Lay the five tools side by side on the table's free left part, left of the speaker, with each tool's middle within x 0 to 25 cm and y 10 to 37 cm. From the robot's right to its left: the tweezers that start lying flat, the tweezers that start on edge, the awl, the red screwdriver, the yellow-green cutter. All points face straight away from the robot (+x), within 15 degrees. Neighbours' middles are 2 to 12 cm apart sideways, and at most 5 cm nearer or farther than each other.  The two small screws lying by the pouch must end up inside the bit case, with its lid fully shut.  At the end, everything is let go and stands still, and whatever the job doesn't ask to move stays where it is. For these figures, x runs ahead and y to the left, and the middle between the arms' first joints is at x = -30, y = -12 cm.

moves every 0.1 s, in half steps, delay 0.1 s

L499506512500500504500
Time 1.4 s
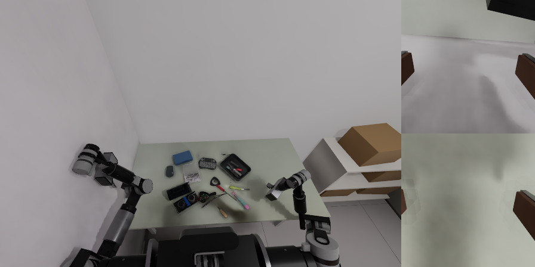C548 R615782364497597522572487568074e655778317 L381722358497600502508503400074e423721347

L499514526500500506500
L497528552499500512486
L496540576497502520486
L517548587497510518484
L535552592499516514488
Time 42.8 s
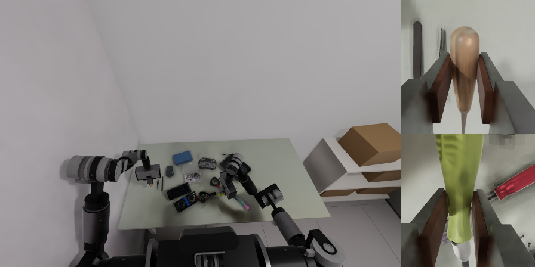C548 R537775358501600500468500595015e592761343 L417770375492599492402491483016e420633323

R395504434500494500490 L492558498498512502490e476530533
R399506435498494500490 L492552496498510502490e474528531
R411522441498494500490 L496544498500508500490
R423538450500494500490 L496538498
R448546465 L498528498
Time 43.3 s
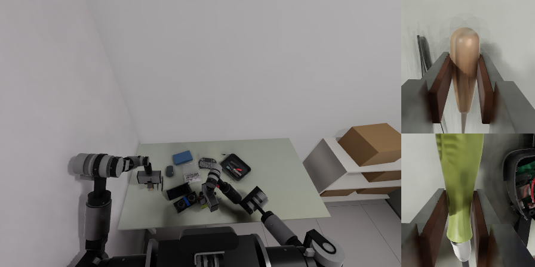C548 R510779341501600500462500593015e571761335 L415784374490599493401489493016e416640330

R469550478e499518486 L500520498
R488540491e512514497 L500514500
R500530498 L500512500
R502518498 L500508500e484504507
R502510500 L498504500e480502507
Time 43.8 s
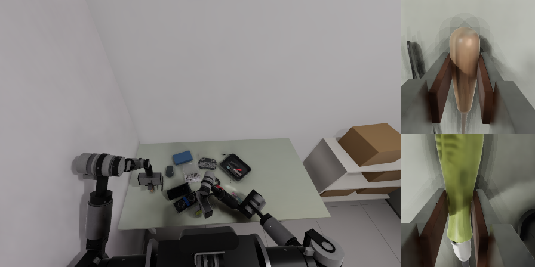C548 R504789337501600500461500592015e570765331 L415789374490599493401489493016e416643333

R500504500500498500514 L500502500500500500514
R500502500500498500512 L500502498500500500511
R500502500500500500505
hold
hold
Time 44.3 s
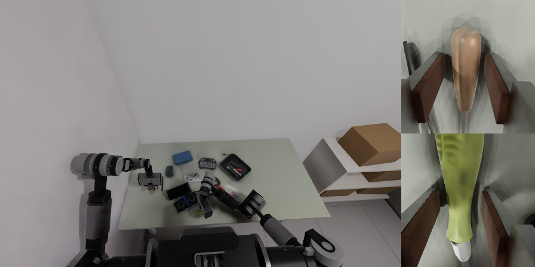C548 R504790337501600500461500592028e570765331 L415789374490599493401489493028e414643333

hold
R500492502 L500492500
R500482502 L500482500
R507464510500510500500 L510460497500506500500
R515450519500520500500 L520442493500512500500
R532448540500538502500 L541428488502522498500
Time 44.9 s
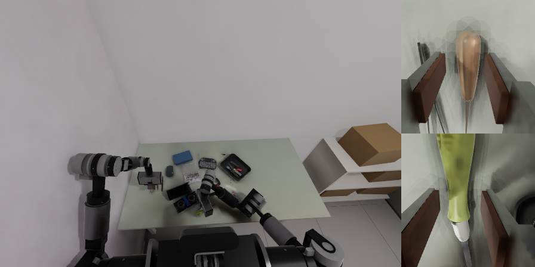C548 R506784339501600500466501594028e570763332 L416783373489599493401489496028e414639330

R547448557500552502500 L557418479502530496500e497442446
R560464573500560500500 L576432472502534496500e503452450
R566480584502566500500 L590450467504538496500
R571494588500568500500 L600472459502540496500
R573506588500568500500 L608488458500540496500
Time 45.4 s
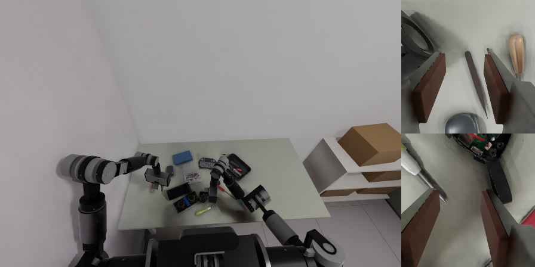C548 R520775357500600500519500598028e575760338 L436767365491600498404492527028e417628318

R566514576500562500500e553502521 L610496456500540496500
R557520565500554500500e545504514 L612500456502540496500e528506493
R538516544500536500500 L610500456500538496500e526512499
R521514523498520500500 L611500454498538496500
R509508511500510500500 L613506454500540496500
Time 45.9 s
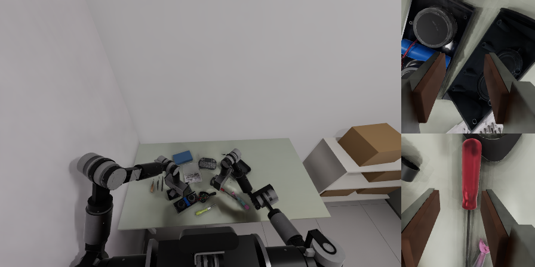C548 R534778374500600500562500579028e586761342 L467765353495600501420496560027e427629315

R502502502 L611510454500540496500
L606526456498540498500e539542520
L602540457498540498500e538554532
L588548463498534496500
L572550470498530496500
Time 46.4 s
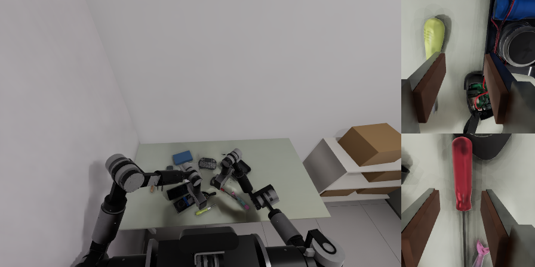C548 R535779374500600500564500577028e586762341 L495772341498600501448498585027e438639317

L549538477498522498500
L531524484498512500500
Re490502493 L514510493
Re490502493 L504502498
hold
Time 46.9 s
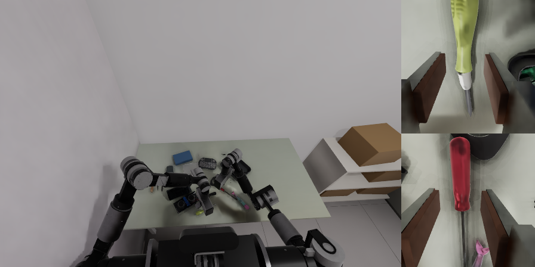C548 R535779375500600500565500576028e586762341 L505779337500600500461500592027e442649324

hold
hold
hold
hold
hold
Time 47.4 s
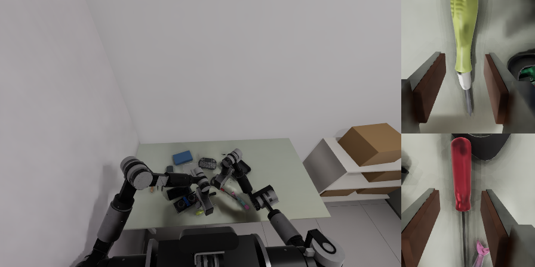C548 R535779375500600500565500576028e586762341 L505779337500600500461500592027e442649324

hold
R500506502500498500500 L500508498
R500514502 L500514498
R498526500498496500500 L500524498
R498534502498494500500 L500534498
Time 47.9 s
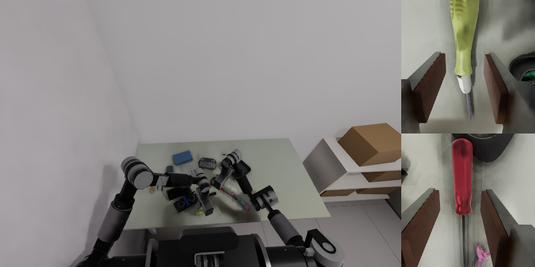C548 R535781375500600500563500577028e586763340 L505781337500600500461499592027e442651325

R500534502 L500534496
R500532500 L500530496
R500524498 L502524498
R502518500 L502520500
R500512500 L500512500
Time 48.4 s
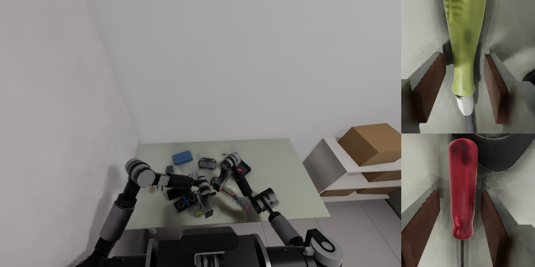C548 R534788375500600499562501579028e587767338 L505789337500600500461499592027e441658330

R500508500 L500506498
R500504500500500500472 L500502500500502500472e487514515
R500502500500500500472 L500502500500502500472e487512513
R502500500500500500485 L500502498500500498485
R502500500500500500485 L500500500500500500486
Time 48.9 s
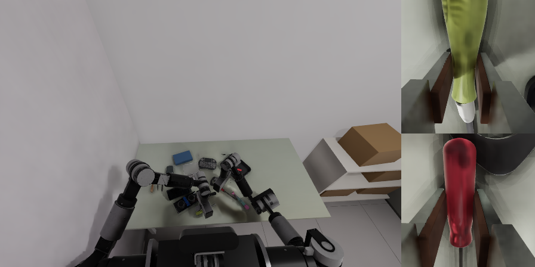C548 R534790375500600499562501579016e588767337 L505790337500600500462500592015e440661332

R500500500500500500485 L500500500500500500486
R500496500 L500492500
R500492500 L500484500
R500480500500496500490 L496460506500492500490
R500468500500494500490 L491440510500484500490e464476506
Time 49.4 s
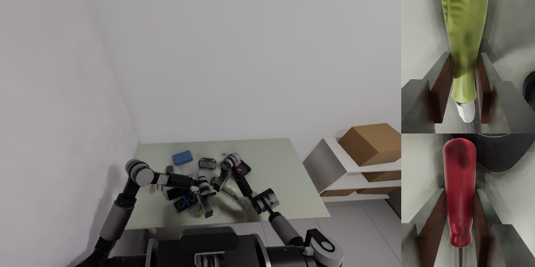C548 R535789375500600499561501579016e588767338 L505787337500600500460500592015e438658331

R500458502502480500490 L483414521500468500490e452460501
R500452502502464500490 L476396531500452500490
R500454500500456500490 L474398535502450498490
R500458502500454500490 L474406533502450498490
R500472502500468500490 L481436523502466500490
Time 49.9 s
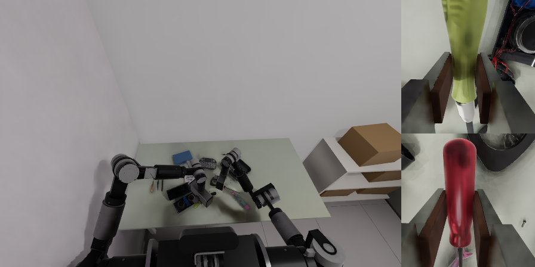C548 R534778375500600499535501594016e588760343 L499763343500600500429500570015e428646329

R500482502500480500490e492492504 L489462515502480500490
R500492500500490500490e490498497 L494482508500490500490e484500507
L498496504e487508511
hold
hold
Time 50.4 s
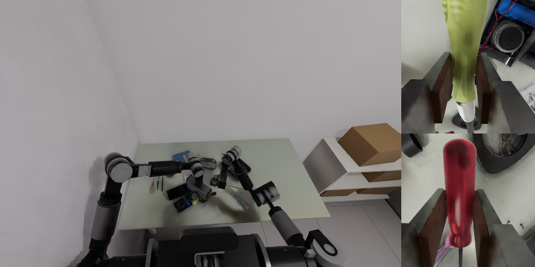C548 R535774375500600499523501597016e587757345 L497756346500600500420500560015e424641327

hold
L492502502e498500500
L476510507498500506490e502496496
L453520514495500512490e509492490
L431528518495498514490e509486486
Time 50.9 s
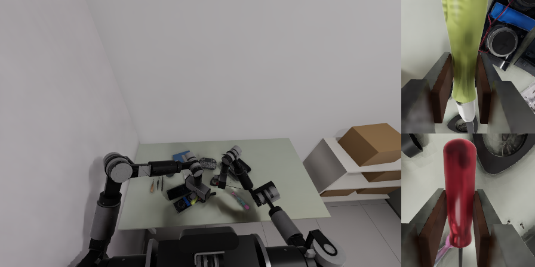C548 R535774375500600499523501597016e587757345 L493757347497600499420498560015e424641326

L411530523493496514490e509480480
L396526531491494516490e511478479
L384518536491490516490e513478477
L380510540493488512490e511476475
L372500543496484508490e511474473
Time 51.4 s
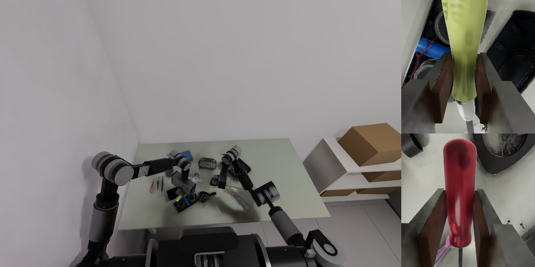C548 R535774375500600499523501597016e587757345 L467764354484598491417492556015e428636321

L371490545498480504490e509476472
L377478548502478500490e509476474
L379468550506476498490e507476474
L383460548510478497490e507478474
L392454544512478495490e505480476
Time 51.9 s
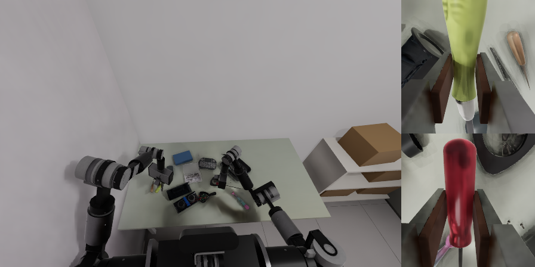C548 R535774375500600499523501597016e587757345 L433759367486598489408491539015e430629314

L402452539514480493490e503482478
L414454534516482493490e501484480
L431460526514486495490e501486484
L449468519510490497490e501492490
L469482510506494498490e500496494
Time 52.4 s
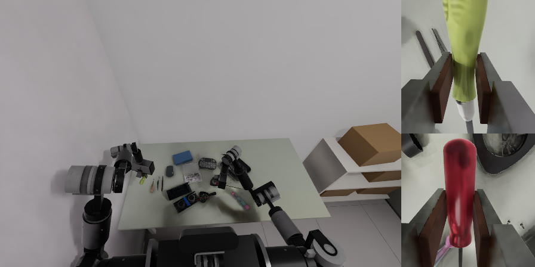C548 R535774375500600499523501597016e587757345 L410747377493600500403493522015e431625309

L490494503e500498498
hold
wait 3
R489500485500492500490 L494516498500496502490
R476500471500486500490 L490530497500494502490
R451502439500472500490 L484558497500488502490e462508532
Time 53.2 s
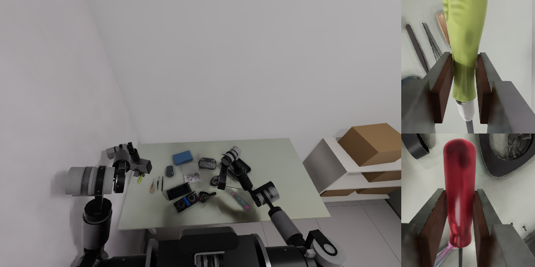C548 R533774373500600499519501598016e585758344 L407748378492600502402492519015e431626310

R431502412500460500490 L476584497500482502490e451516548
R421504404502456500490 L476594495498482500490
R417506399502454500490 L472600495498480502490
R423520406500456500490 L474598495498480502490
R431534412500458500490 L476594495498482502490e461544556
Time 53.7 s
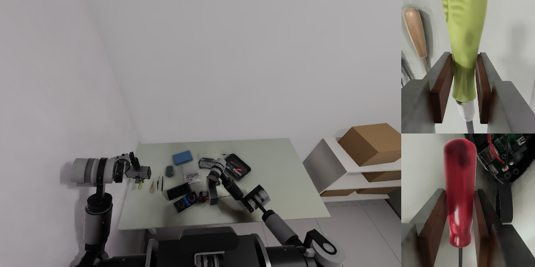C548 R514776349501600500482500598016e573760337 L400771378490599501401490502015e424633322

R453546439500470500490 L484576495500490502490e456534544
R472554464498480500490 L494560498500496500490
R487544481498490500490e510516493 L498542496
R498532494e514510501 L500528498
R502520502 L500518500
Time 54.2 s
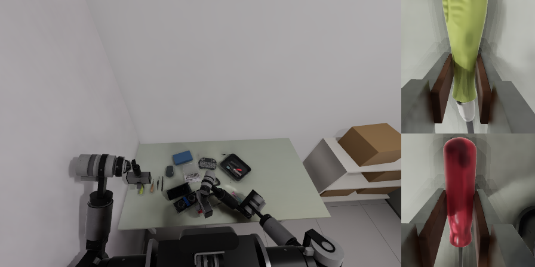C548 R504787337500600500461500592016e569765330 L397787377489599500401489495015e418642331

R502510500 L500510498e480502507
R500506500500498498514 L500504498500500500514e476498505
R500504500500498500511 L500502500500500500512
hold
hold
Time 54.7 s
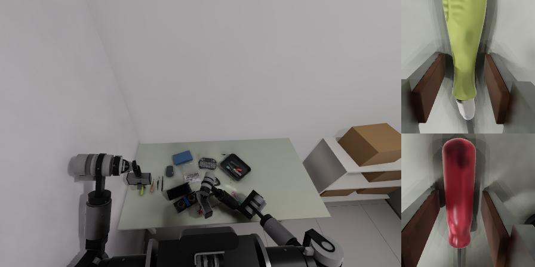C548 R504790337500600500461500592028e570766330 L397789377489599500401489495028e415642333

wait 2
R500490500 L500490500
R500482500 L502482500
R507466510 L512460497500504500500
R515450519 L522440491500510498500
R532446538502496500500 L543426486500520498500e499442450
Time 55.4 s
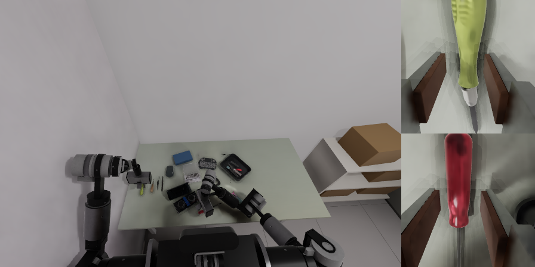C548 R506784338500600499461501592027e571763333 L399783376489599500401489497027e416638329

R549446553502494500500 L561416479500526498500e503438438
R562464569500494500495 L579432474500530496500
R572480580500494500495 L596450469500534498500
R576490582500494500500 L604474463500534498500
R578498584500494500500 L612492460500534496500e518486471
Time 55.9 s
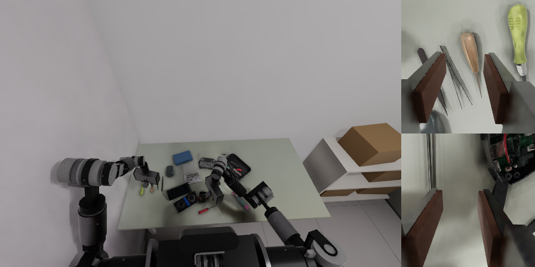C548 R521774355500600500455500589024e581757343 L420766369492600502403492524027e421626315

R580500584500494500500 L614498458500536498500e515492479
R582500584500494500500 L618498456500536498500
R580502582500494498494e559494515 L616500458498534498500
R582504584500494498494e556494511 L616500456498534498500
R566508572500494502500 L616500456498534496500e522510495
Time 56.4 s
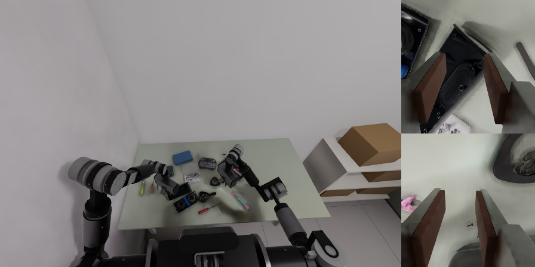C548 R543775378501600500448501586020e600753351 L452766357495600503416494555027e430625308

R559512563500496500500 L616500458498534498500e520514503
R542512542500498500500 L614504458498534498500
R527508525e504510494 L614508456498536498500
R511504511e487516489 L608524460498534498500
L606540462498534498500e532554538
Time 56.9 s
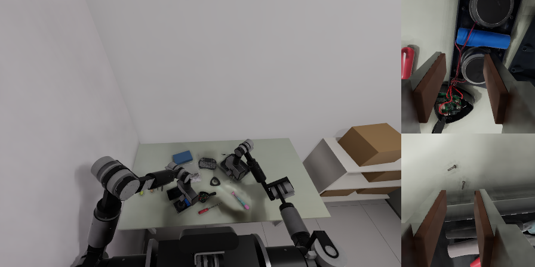C548 R555777391500600500446500584019e609753352 L484767345499600503439497579027e439630308

L590548465496532500500e504570572
L578552468496528500500
Re480512491 L553540479498518498500
Re477514489 L533524486498510498500
L514510493
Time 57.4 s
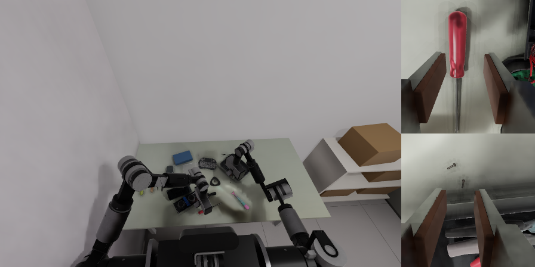C548 R555777391500600500446500584019e606755351 L504778338500600501459499591027e442646321

L504504496
hold
hold
hold
hold
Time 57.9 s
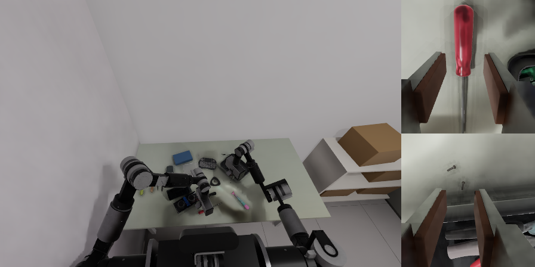C548 R555777391500600500446500584019e605755350 L505779337500600501461499592027e442649324

hold
hold
R500504500 L500506500
R498510498 L500514498
R498522498 L500526496
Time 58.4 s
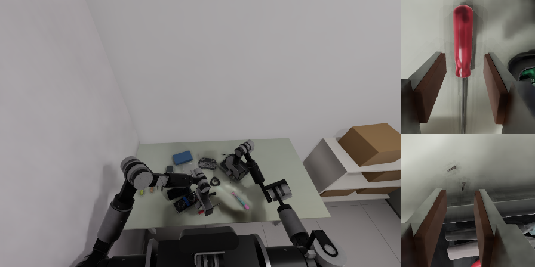C548 R555778390500600500446500584019e605756350 L505780337500600501461499592027e442650324

R498532498 L500534496500502500500
R500536498e489528479 L502532498
R502538500e487530477 L502530498
R500532502 L500524498
R504526504 L500518498
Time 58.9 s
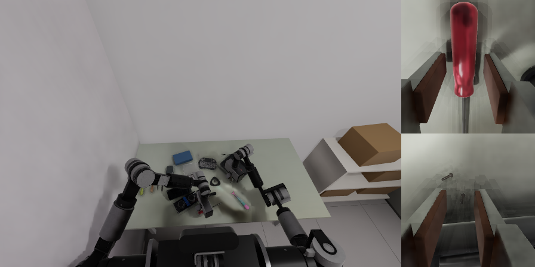C548 R554786391500600500446500584019e604761346 L505788337500600501462499592027e441657329

R506518502 L500512500e489522517
R506512502 L500508500e487520517
R504508502 L500504498
R502504500e486508491
R502502500500498498481e484508491 L500500500498500500473
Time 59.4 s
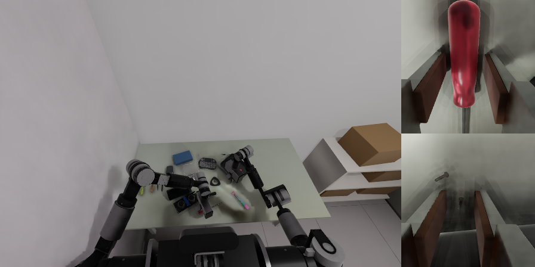C548 R555790391500600500446500584019e605763344 L505790337500600501462499592027e440661332

R498500500500498500481 L500500500498500500473e491510510
L500500500500500500485
L500500500500500500485
L500500500500500500485
R500494498 L500492500
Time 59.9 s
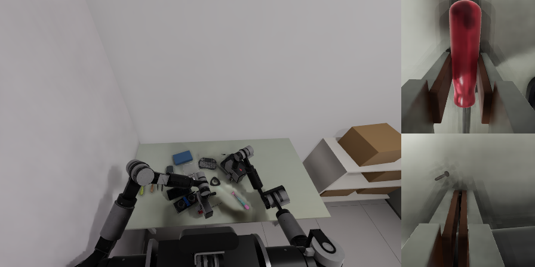C548 R555790391500600500445500584002e603764344 L505790336500600501461500592016e439661333

R498488498 L500484500
R492474498500510500499 L503464510500496500490
R488458493500520500499 L505444518500490500490e474488509
R484452493500532500499 L510422539500478500490e470484506
R484452493500542500499 L515408553500468498490
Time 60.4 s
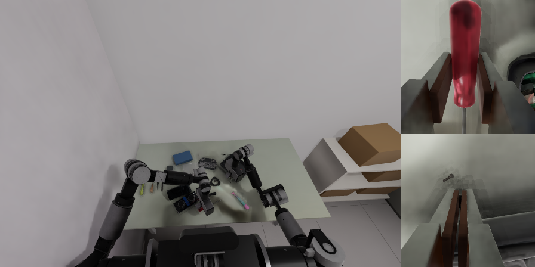C548 R554784390501600500456501590002e600762345 L506780339499600500456500590016e436659333

R488466495502534500499 L517402565502460498490
R490478497502524500499e468496494 L518398573502456500490
R494490500500512500499e476500493 L518408567500460500490
R496498500 L515420561500464500490
L510448543502476500490
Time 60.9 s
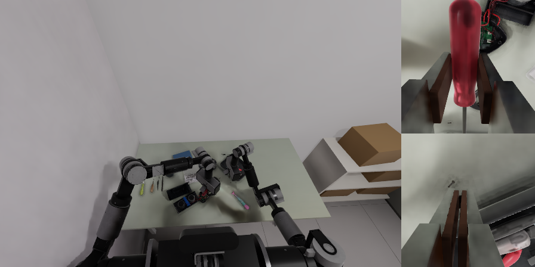C548 R552777389501600500478500598002e593759345 L510754357500600500426500567016e434653330

L507468524502486500490
L501484512500494500490e496506506
L500496504e491508510
hold
hold
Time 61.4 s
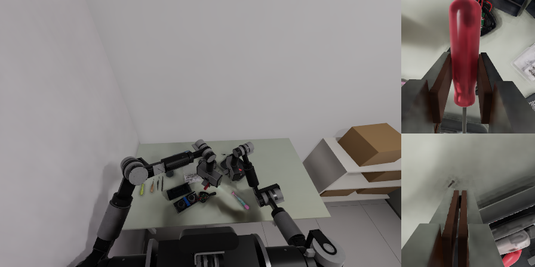C548 R552777389501600500478500598002e593759345 L512748361500600500420499560016e436653330

hold
L492504502e498498500
L476514501500502504490e498490496
L454526502497506510490e501482488
L430536504495506514490e501474482
L405540509495504514490e499466478
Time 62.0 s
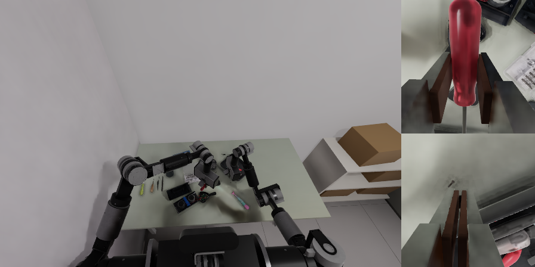C548 R552777389501600500478500598002e593759345 L504753362495600499422497562016e435650328

L383540514495502514490e497460474
L363534519493496514490e498458470
L353522520493490512490e498458468
L345510522496484508490e496456466
L339498522500476504490e494454464
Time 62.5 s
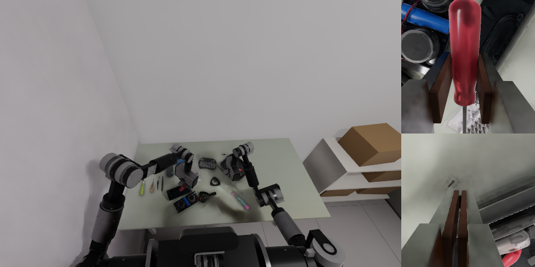C548 R552777389501600500478500598002e593759345 L469762366484598492421492560016e435639320

L343486522504472500490e492456464
L351476518506470496490e492458464
L359468513510470495490e492462464
L377464508512472495490e490464465
L394464504514472493490e490470469
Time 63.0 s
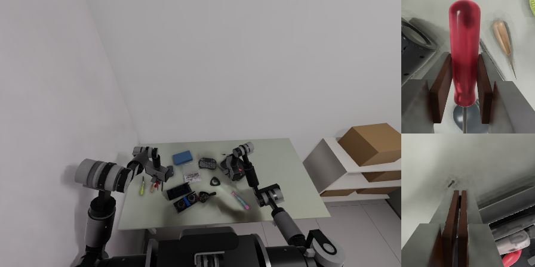C548 R552777389501600500478500598002e593759345 L429757371488599494408491537016e433628311

L414470503514476493490e493476474
L440478501510484497490e495484482
L466486498504490498490e497490490
L486494497e498496496
hold
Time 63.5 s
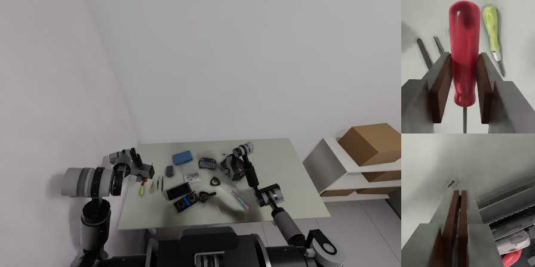C548 R552777389501600500478500598002e593759345 L411751371493600502402493520016e431623306

hold
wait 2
R484498499500500502499 L498518500500498500490
R470494500500500504499 L496534500500492500490
R438490503498502508499 L490566497500484502490e470516540
R408488505497502512499 L484596497500478502490e459530560
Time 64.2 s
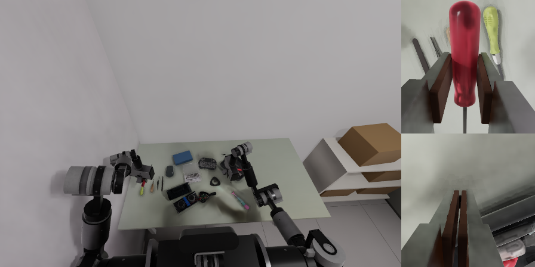C548 R546776389499600499478500598002e589758345 L410756372492600502402492515016e430625309

R388490504497500514499 L486606493498476500490
R372494505495502514499 L484608495498476502490
R368498505497502514499 L488590495498482502490e471546559
R368502505497500516499 L494574494500488500490e461536548
R384508504495502514499e458460500 L500552496
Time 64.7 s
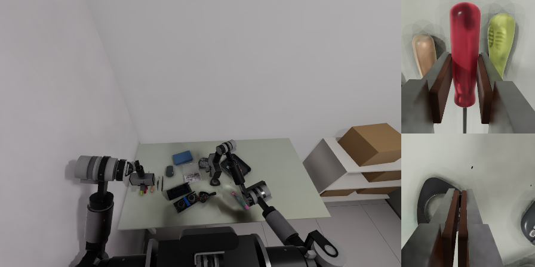C548 R513775392485599497479500598002e571749343 L406782372490600500401490496016e423636325

R398510501495502512499e466462502 L500536496
R436510503500500506499 L500520498
R460508500500500504499 L500510500e478504509
R482504499 L500504500498500500514e474500507
R496500500 L502502500498500500510
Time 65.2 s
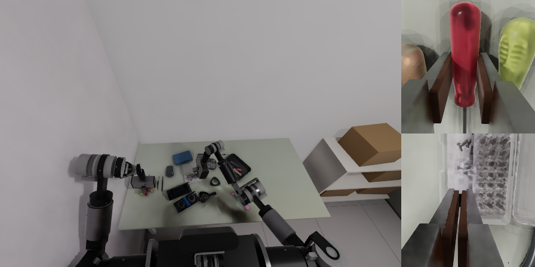C548 R494777392477597495480500598002e563742342 L406789371491600500401491494019e419640330

hold
hold
hold
hold
R498506500 L500492500
R496512498 L500482500
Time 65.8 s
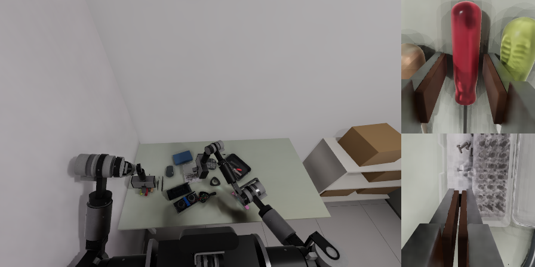C548 R493778392477597495480500598002e563742342 L406789371491600499401491494026e418640330

R494522496 L508466508
R492528498 L517454517502498498500e495474480
R492528498 L536446540502496496500e497480484
R496526498 L553444557500496494500
R498516498 L564450571502494494500
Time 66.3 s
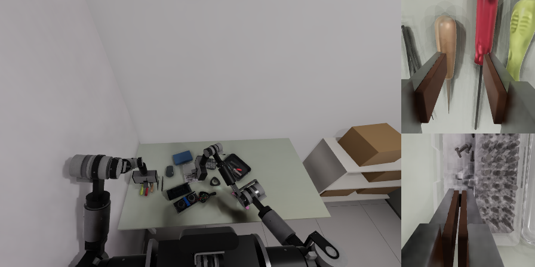C548 R491783392477597495480500598002e563744340 L411780375493600499401492492026e418636326

R500508500 L574454582502494494500
R500506500500500500514 L570462574500494494500
R500504500500500500508 L559466563502494494500e495520518
L540478544e481512515
L525488525500498498500
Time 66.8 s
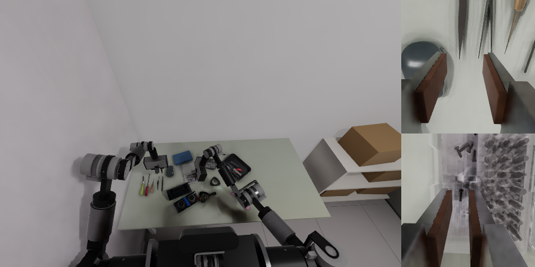C548 R491785392477597495480500598010e563746340 L429767395498600500401498486026e424640328

L511494511
hold
hold
hold
R502492500
R504486500
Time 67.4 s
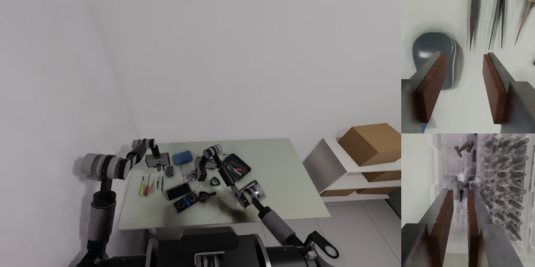C548 R491785392477597495480500598009e563746340 L432766398499600500401499486026e423641329

R512472501500512500500
R522460501500524500500
R542462502500536498506
R560466501500544496506
R586480499500534492505e548530511
